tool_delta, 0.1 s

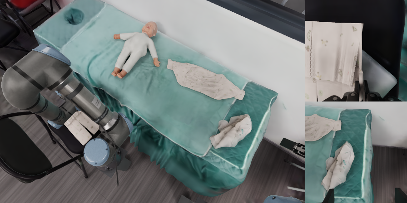R 496 602 87, 23 89 39, 87 0 -49, 87. L -521 1173 457, 0 100 -1, 64 0 77, 9. Camera 1004, 0 92 40, 100 0 0

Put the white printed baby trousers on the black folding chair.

R500500500500500500501 L500500500500500500492
